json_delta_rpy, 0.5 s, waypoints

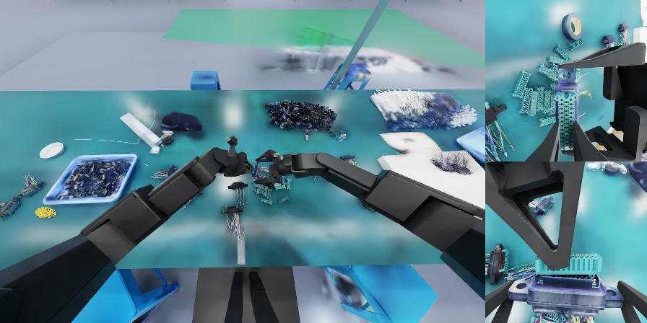R 461 -36 137, 11 86 -50, 99 -13 1, 93. L 456 -6 160, 17 -70 -69, -9 -71 70, 12. Base. Camera 219 25 628, 50 0 -87, 0 -100 0

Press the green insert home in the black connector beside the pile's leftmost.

{"right": {"position": {"x": 0.2, "y": -1.0, "z": 0.8}, "rotation": {"roll": -0.2, "pitch": 0.0, "yaw": 0.2}, "grip": 0.52}, "left": {"position": {"x": -0.9, "y": -6.4, "z": -4.2}, "rotation": {"roll": -0.6, "pitch": 0.1, "yaw": -0.7}, "grip": 0.00}}
